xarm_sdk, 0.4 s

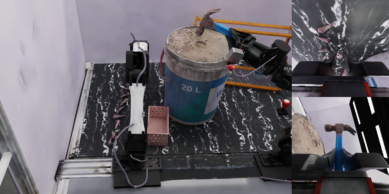R 212 -44 478, 61 72 32, -14 -30 94, 25. L 462 278 45, 18 4 -98, 5 -100 -3, 32. Camera -738 297 997, 76 -3 -65, -4 -100 0
right.set_servo_cartesian([211.8, -44.2, 478.4, 71.1, -4.7, 141.5])
right.set_gripper_position(228)
left.set_servo_cartesian([462.2, 278.3, 45.2, -178.0, -10.2, 2.8])
left.set_gripper_position(293)

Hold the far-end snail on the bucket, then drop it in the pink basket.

right.set_servo_cartesian([211.8, -44.2, 478.3, 71.1, -4.7, 141.5])
right.set_gripper_position(0)
left.set_servo_cartesian([435.6, 281.8, 51.3, -179.4, 3.0, 3.9])
left.set_gripper_position(300)
